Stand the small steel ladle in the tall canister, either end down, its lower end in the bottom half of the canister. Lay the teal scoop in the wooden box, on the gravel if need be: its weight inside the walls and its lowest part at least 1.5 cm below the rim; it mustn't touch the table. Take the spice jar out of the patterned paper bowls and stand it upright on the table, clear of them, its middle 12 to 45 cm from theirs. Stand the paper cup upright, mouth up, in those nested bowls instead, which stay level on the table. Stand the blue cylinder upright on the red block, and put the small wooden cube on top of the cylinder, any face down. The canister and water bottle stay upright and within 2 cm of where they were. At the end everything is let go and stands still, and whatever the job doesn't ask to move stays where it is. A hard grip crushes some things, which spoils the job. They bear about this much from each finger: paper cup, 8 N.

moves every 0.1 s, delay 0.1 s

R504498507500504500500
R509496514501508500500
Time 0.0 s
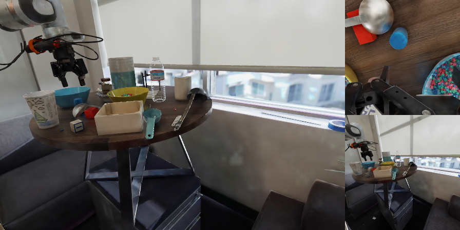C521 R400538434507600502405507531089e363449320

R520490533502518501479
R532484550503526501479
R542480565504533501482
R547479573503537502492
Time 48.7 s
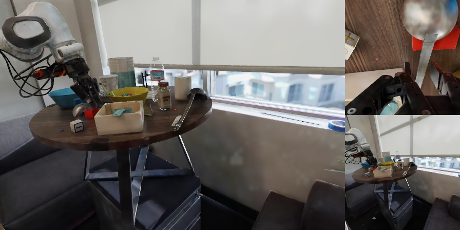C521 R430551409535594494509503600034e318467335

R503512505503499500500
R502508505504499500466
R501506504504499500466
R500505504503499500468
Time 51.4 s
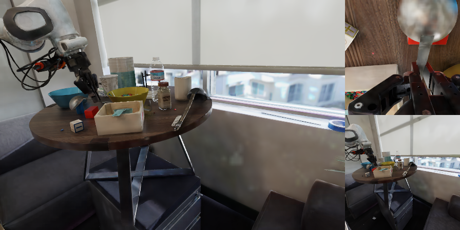C521 R430546411529596499502501600014e322464333

R502456499501500503490
R502436498500500506490
R500422505501499508490
R498417512502499509490
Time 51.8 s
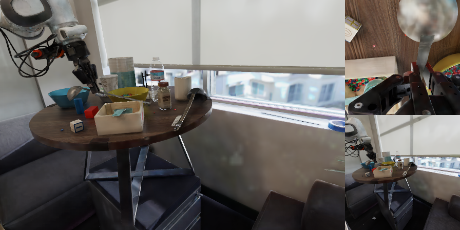C521 R430535412524597501502498600014e323463332

R493424526505498511490
R489433537508498513490
R487440546510498515490
R484443552511498517490e554476501
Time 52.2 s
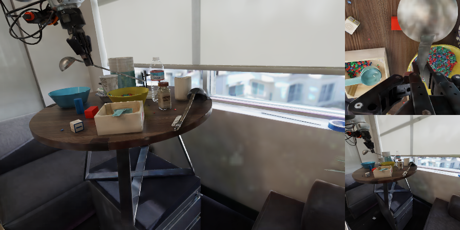C521 R426512418515598508499492600014e329459331

R483442555512499517490e557477502
R481441556513499518490
R479440557513499518490
R476439558513499519490
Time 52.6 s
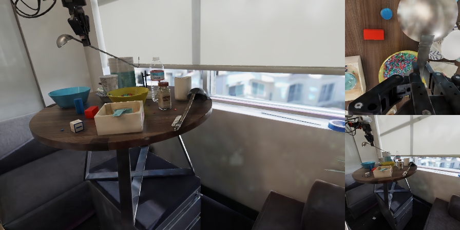C521 R422495433501598521497479598014e341454332

R475439559513499519490
R473439560513498519490
R471444563513498520490
R469449566514497522490
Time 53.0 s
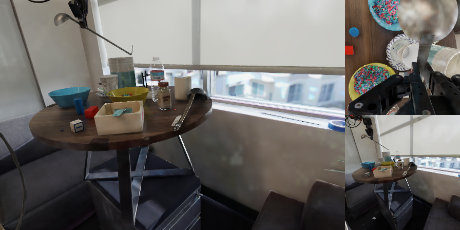C521 R415478448486593535498465594014e356451334

R467463572516497524490
R467475578517497526490
R479495576512498528490
R490509572506499529490
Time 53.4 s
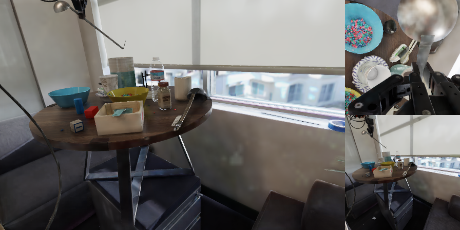C521 R408469467467582547502451587014e373451337

R507523561497500529490
R521532554491501528490
R527539547489501525490
R528545540488501523490
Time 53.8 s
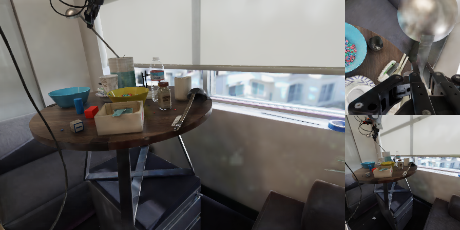C521 R410478482449573545512455588014e396459345

R524549532489501518490
R519549526491502514490
R514542521493502509490
R510535516494502506490
